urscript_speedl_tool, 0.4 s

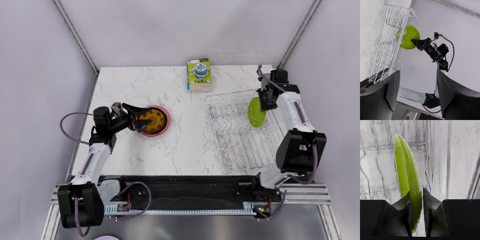R 370 811 520, 6 89 46, 99 -11 8, 10. L -160 736 445, 72 26 64, 1 -93 36, 56. Camera 955, -3 87 49, 100 3 0

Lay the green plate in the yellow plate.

speedl(in_tool([0.002, 0.001, -0.005, 0.00, 0.00, 0.00]), a=5) # right
rq_move(255) # right
speedl(in_tool([-0.001, -0.001, 0.000, 0.00, -0.01, 0.00]), a=5) # left
rq_move(85) # left
